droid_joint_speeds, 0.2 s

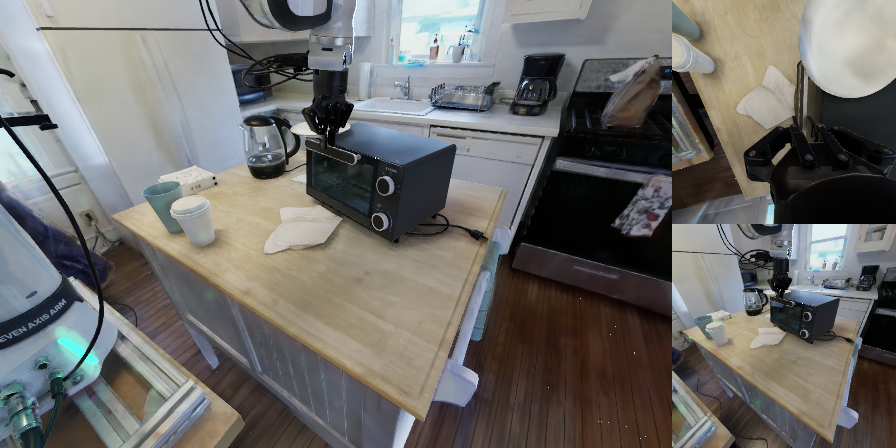R joints -8 12 -14 -110 14 120 82, 572 -185 225, 5 16 -99, 94 -33 -1, 22. Camera 12 -556 420, 71 45 -54, 51 -86 -5

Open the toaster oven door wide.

[-0.01, -0.01, 0.01, -0.06, 0.04, 0.04, -0.04, 0.75]
